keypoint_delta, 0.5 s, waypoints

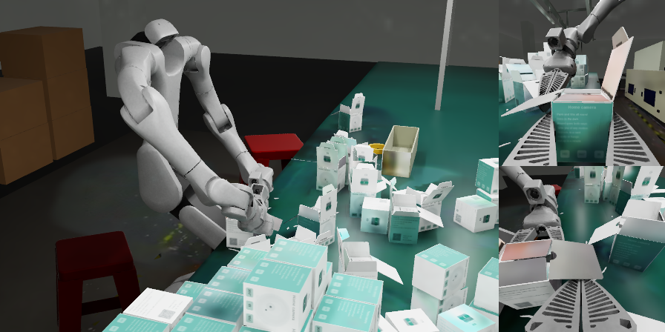R 56 799 1583, 26 64 72, 94 1 -34, 0. L -16 801 1658, -22 7 -97, -98 0 22, 98. Camera 861, 0 34 94, 100 0 0

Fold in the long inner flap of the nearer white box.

R486410502497503499497503500 L500500500504500499496500501
